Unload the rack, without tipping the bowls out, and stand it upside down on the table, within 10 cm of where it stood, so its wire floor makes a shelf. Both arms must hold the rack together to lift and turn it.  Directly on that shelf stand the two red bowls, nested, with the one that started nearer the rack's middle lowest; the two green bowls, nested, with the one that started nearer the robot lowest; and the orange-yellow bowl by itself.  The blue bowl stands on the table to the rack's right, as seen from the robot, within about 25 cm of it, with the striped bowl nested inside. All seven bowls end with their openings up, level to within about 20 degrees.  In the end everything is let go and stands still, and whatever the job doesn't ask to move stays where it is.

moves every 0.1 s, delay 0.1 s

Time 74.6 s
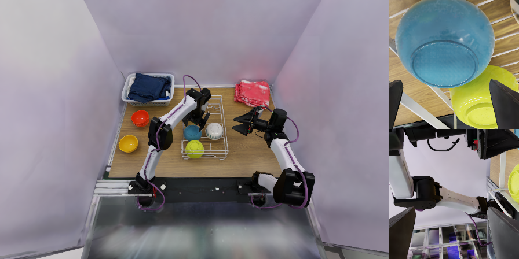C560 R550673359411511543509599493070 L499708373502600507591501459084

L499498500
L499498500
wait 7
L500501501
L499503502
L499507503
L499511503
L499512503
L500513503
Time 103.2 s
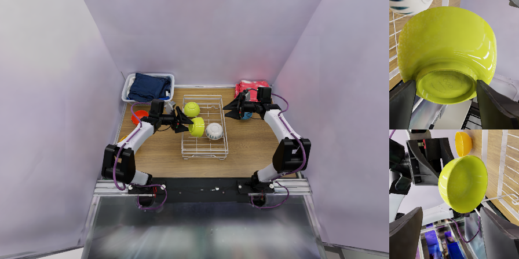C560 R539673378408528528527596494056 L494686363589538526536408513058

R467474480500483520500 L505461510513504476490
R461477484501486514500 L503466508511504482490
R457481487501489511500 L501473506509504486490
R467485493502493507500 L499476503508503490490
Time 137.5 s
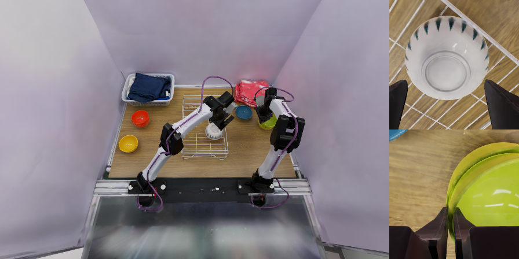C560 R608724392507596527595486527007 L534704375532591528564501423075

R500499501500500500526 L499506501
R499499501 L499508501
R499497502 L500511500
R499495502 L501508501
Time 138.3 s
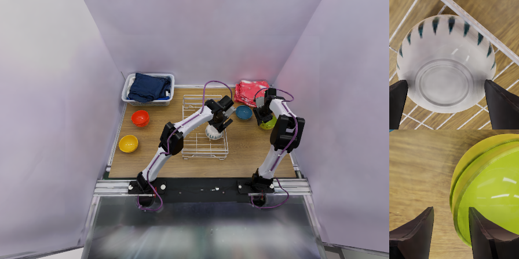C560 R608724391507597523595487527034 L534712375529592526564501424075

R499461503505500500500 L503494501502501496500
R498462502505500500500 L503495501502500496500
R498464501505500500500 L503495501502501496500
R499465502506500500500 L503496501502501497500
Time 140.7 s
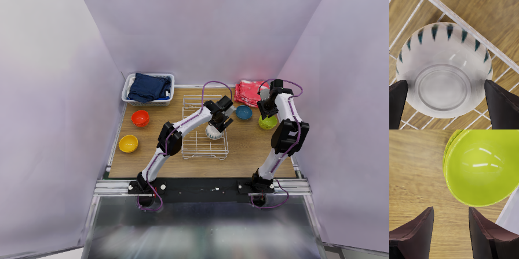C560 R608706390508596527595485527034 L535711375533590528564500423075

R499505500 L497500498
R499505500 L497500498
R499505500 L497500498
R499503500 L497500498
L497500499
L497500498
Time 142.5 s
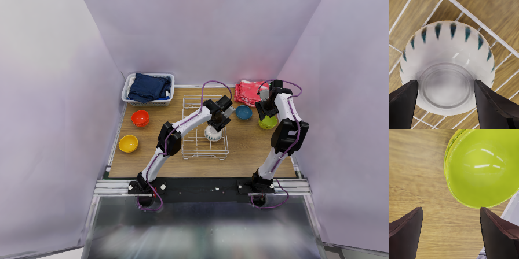C560 R608708390507596526595485527056 L533711373531592525563499423055

R500488496 L497480509504499498490
R499474492501500501500 L495472510504498498490
R498462489 L494466512505498497490
R491455485504503505500 L494456512506498496490
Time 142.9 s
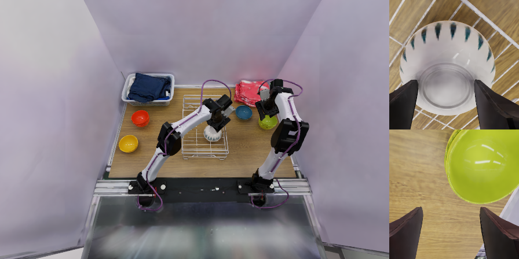C560 R608705390507597525595486527056 L531708372530592523563499423055

R486452481505505509500 L493452511507499495490
R477457480508508515500 L492450508506498493490
R471461482510510519500 L491452507504497492490
R466469484511512522500 L487456507500494488490
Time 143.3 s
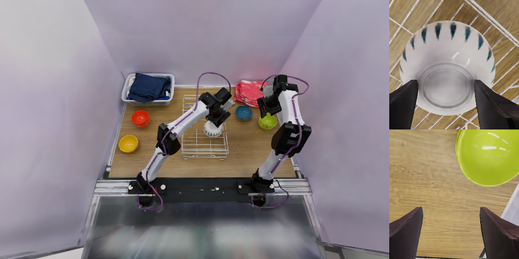C560 R604695387501596528597493522056 L530696373534591526564498423055

R463476485510512525500 L485456509498492485490
R461483485508512527500 L483465509495489482490
R461486489508511528500 L482470508492487480490
R461485492509510529500 L484473506492487477490
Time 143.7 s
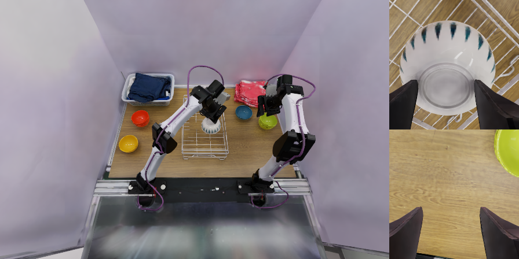C560 R594688382484592536599512511056 L524688374540589522569487428055

R461483494510509529500 L490471509495487473490
R460481495510508530500 L493471510497487470490
R460479496510507530500 L496469511498487469490
R459479496509506531500 L498469512499487468490
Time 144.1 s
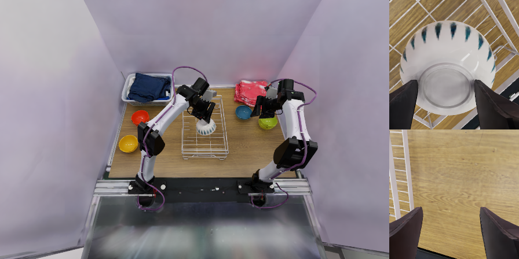C560 R583685379466584543593537503056 L514686372551584516574466442055

R459479495508505531500 L499469513499487468490
R459478495507503531500 L498471512499487468490
R458477495507501532500 L497471512499487468490
R457476495506499532500 L497470511499487468490
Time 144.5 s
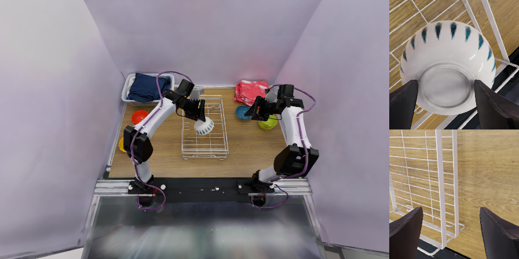C560 R573682377448571548580560498056 L508685372566573518573446458055

R456477494505497532500 L497469511499488468490
R455475493505495532500 L497468510500488468490
R453474491504493531500 L496468509500489468490
R454473490503491531500 L495469507500489468490
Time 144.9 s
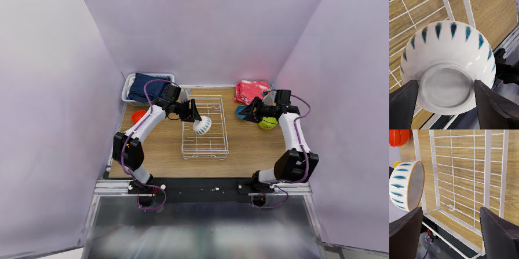C560 R562678375431554549559580496056 L502684371577559524564427475055

R455471489503489530500 L495468507500489469490
R456472489502488529500 L494468506500489469490
R457472487501487528500 L494467506500489469490
R459472486501486527500 L493467504501489469490
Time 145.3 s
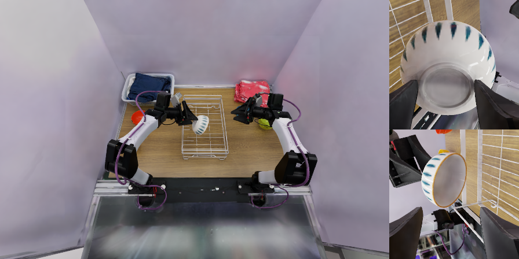C560 R549674373416534543536593495056 L498684369585543531548413491055

R461471486501486525500 L493466504501488470490
R460472486501486521500 L494466504503489472490
R457473487502487518500 L494465504504490474490
R454480490502490513500 L495465506506493479490
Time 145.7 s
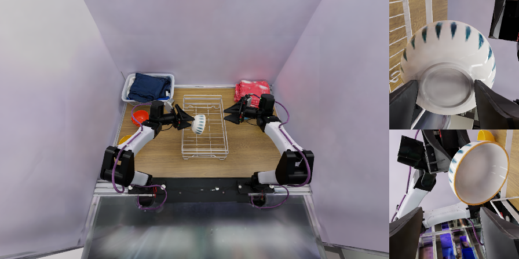C560 R535667370406514530513599495056 L495683367588526540526404506055

R454488493501493510500 L496467506507495483490
R464493497501497506500 L498469507509496488490
R468496502502501504500 L498474505509497491490
R471497505503503502500 L498478505509498493490
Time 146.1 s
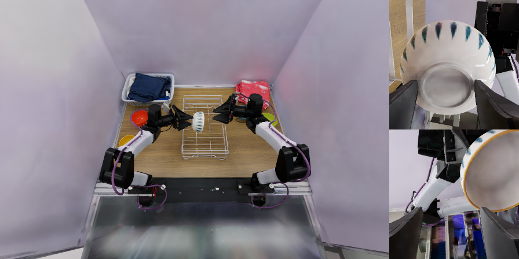C560 R522664367402507520506600493056 L494680368588519543516402509055

R472497506504504502500 L498480505509498495490
R478496506504504501500 L498482505509498495490
R482492507506504502500 L498483505509498496490
R485489508507504502500 L498485505508499496490
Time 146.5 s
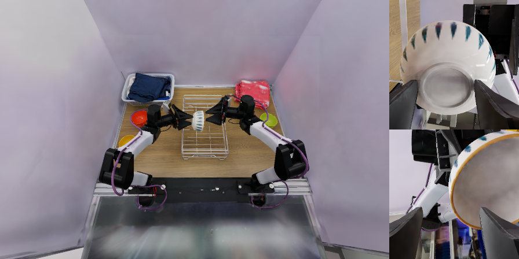C560 R514667366402508520507599490056 L494679368588516544514401509055

R485488508507504502500 L499486504508499497490
R487488507507503502500 L500489503507499498490
R489488506507503502500 L501493501505500499490
R492488506507503502500 L501496501
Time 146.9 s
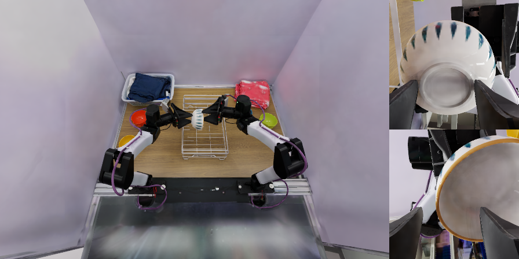C560 R509667367403509521507599490056 L494676369588511545511401503055

R492488505507502502500
R491488505507502502500
R490489505507502502500
R493490504507502502500
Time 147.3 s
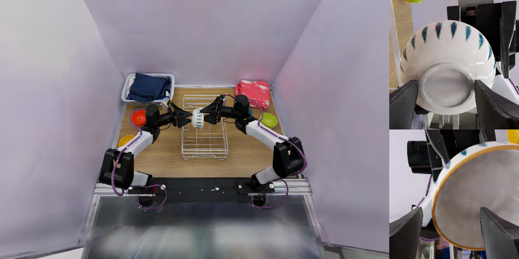C560 R507666368403509522507599490056 L494675369588510546510401501055

R496490504507502502500
R498489504507502503500
R499488504507502503500
R499489504507501503500
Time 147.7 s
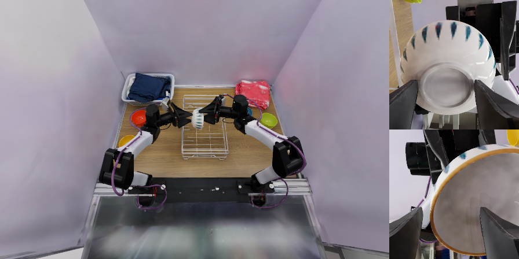C560 R506666368403509522507599490056 L494675369588510546510401501055

R499489503507501502500
R499491503506501502500
R499492502505501501500
R499495501504501501500
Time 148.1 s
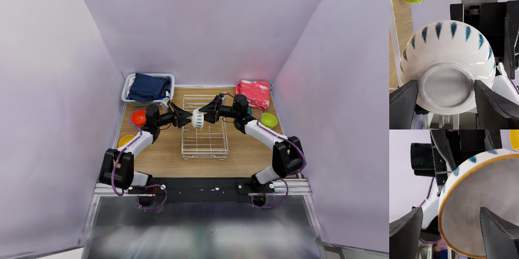C560 R506664369403507523505600493056 L494675369588510546510401501055

R500498500
hold
hold
hold
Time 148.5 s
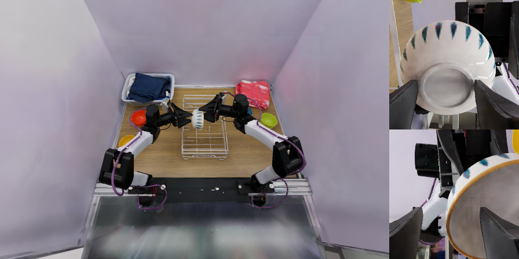C560 R506663369403505524504600496056 L494675369588510546511401502055

R501500499500500499460
R501498499499500499460
R501498499499500500460
R501498499499500500483
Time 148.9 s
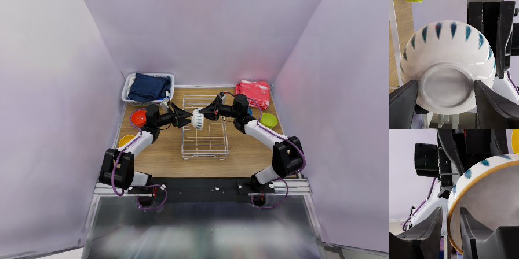C560 R506663369403505524505600497014 L494675369588511546511401502055

R501498499499500500489
R501499499499500500494
R501499499499500500495
R501499499499500500495
R501499499
R501499499
R501499499
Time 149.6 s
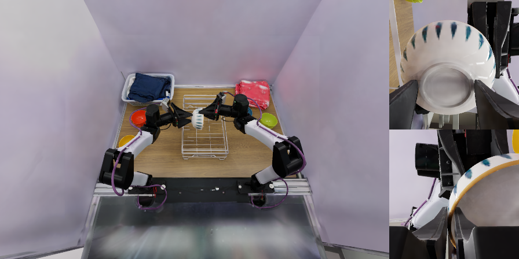C560 R506663369403505524504600496007 L494675369588511546511401502055

R501499499
hold
hold
hold
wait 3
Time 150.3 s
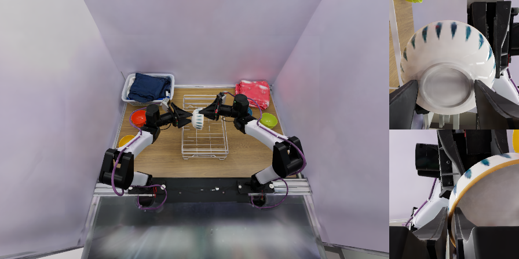C560 R506663369403505524504600495006 L494675369588510546511401502055

hold
hold
hold
L500500500500500500532
L500500500500500500532
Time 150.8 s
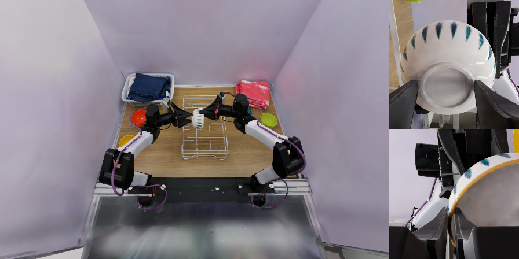C560 R506663369403505524504600495006 L494675369588510546511401501055

L500500500500500500530
R500497500 L500504499
R500495500 L499507498
R500495500 L499507498
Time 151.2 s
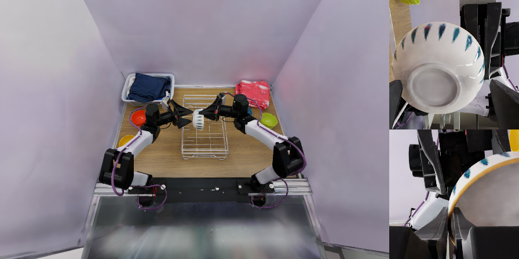C560 R506664369403507524506600494005 L494673369588509546510401500085

R500495500 L499506498
R500495500 L499506498
R500495500 L500506498
R505496502 L499506498
R511497503 L499506498
R521499506500500499496 L497505498
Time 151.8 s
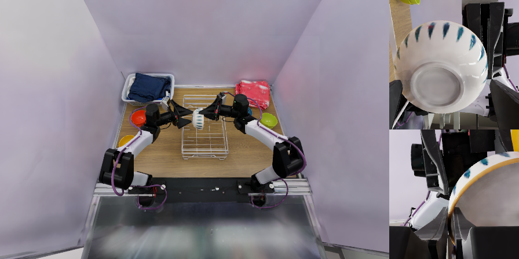C560 R506663369403506524505600496005 L494674369588510546510401501085

R531500510500502497496 L494503499
R538503515500504492496 L490503499499501501500
R540504515500505488496 L486503499499501502500
R536506515500506483496 L483505498499502503500
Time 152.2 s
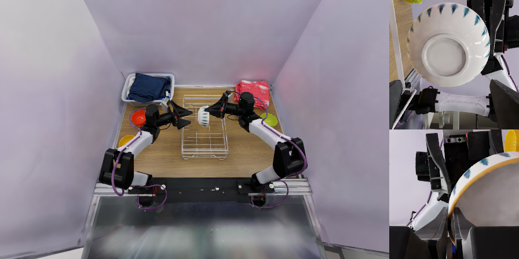C560 R515664374405509530508600496005 L493675369588510546511401502085

R533509515500508479496 L483505496499503505500
R531516514498508476496 L482507494499506506500
R531522516497509473496 L481508493499508508500
R533527518496509471496 L481508493500510508500
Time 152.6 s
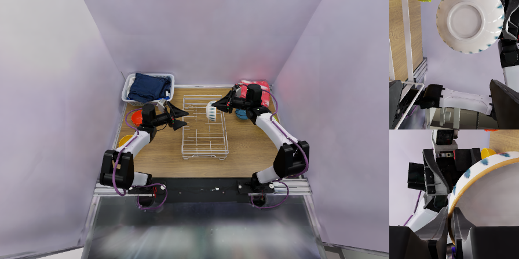C560 R524662381410522538524597499005 L487679369588516545515401506085

R534532520494509470496 L482508494500511508500
R534540521491508469496 L483512493499513507500
R535545520489507468496 L484517493497514507500
R535544518489505468496 L484520492497514504500
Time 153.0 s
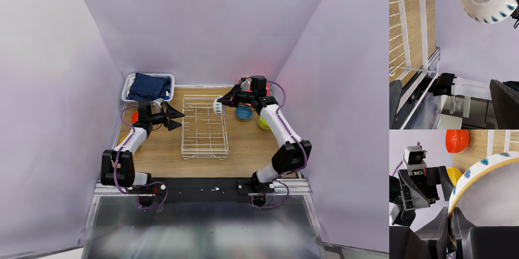C560 R532663388423542548547588498005 L482682369589523538522403506085

R536541516489504468496 L484520490497514502500
R537539514490503468496 L484519489498513499500
R538539512489502468496 L485516490499513498500
R539540511488501467496 L488514491500512496500
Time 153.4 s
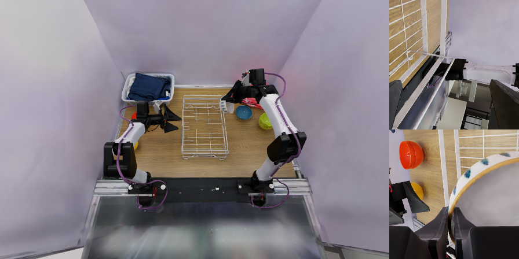C560 R540670397442565550572570493005 L476691367592528528527404509085

R540540510487500467496 L490513492501511495500
R541540508487499467496 L493512493502509493500
R542540504486498467496 L495512495502507492500
R543539502486497467496 L497511497503505492500
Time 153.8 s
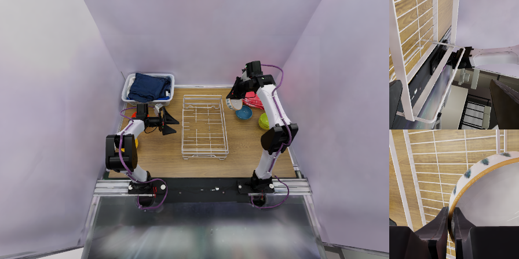C560 R548675405460578549586550490005 L474696366594527522526404508085

R544537501486496467496 L498514497503504492500
R545537501487495467496 L499517497503503492500
R547537500488495467496 L499517499502503491500
R547539499488495468496 L499516500502503491500
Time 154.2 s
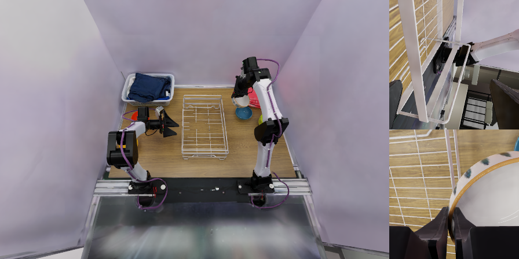C560 R557681411481587546596526490005 L474703365595523520523403506085

R547540499489495469496 L499514501502502491500
R541546500488495473496 L499513501503502492500
R535551501486496477496 L499512501503502492500
R528549500486497482496 L499507502503502493500
